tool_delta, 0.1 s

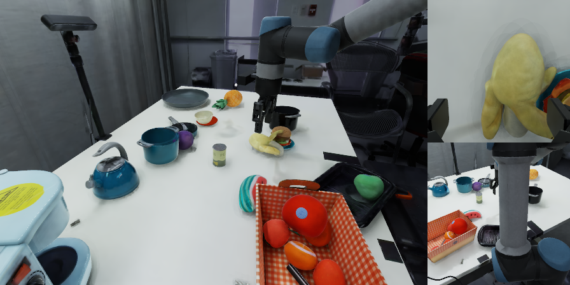R 159 315 655, 0 100 0, 53 -1 85, 75. Camera 425, 0 50 86, 100 0 0

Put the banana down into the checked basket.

R510518507500500492500
